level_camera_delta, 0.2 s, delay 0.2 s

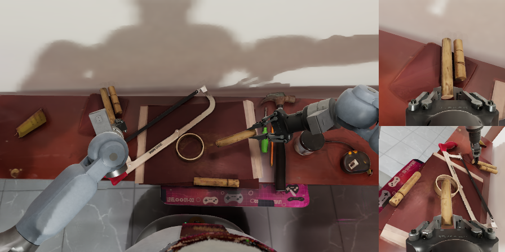R 178 864 268, -69 72 2, -34 -35 87, 22. L -255 975 342, -20 82 54, 94 0 34, 23. Camera 993, 0 95 32, 100 0 0

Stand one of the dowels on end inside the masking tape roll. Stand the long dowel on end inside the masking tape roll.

R452481484562449496478 L500500500500500500477
